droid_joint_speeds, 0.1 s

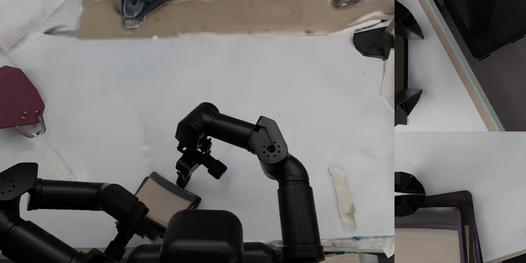R joints 87 -178 -75 -62 64 -73 -4, 352 69 14, -34 26 -91, -73 54 43, 0. L joints 63 122 35 -142 -42 -31 -54, 190 204 -2, 0 0 -100, 51 86 0, 77. Camera -18 -4 1198, 44 1 -90, -1 -100 -2

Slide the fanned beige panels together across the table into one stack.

[-0.03, 0.04, 0.03, 0.00, 0.11, 0.00, -0.14, 1.00, 0.00, 0.00, 0.00, 0.00, 0.00, 0.00, 0.00, 0.20]
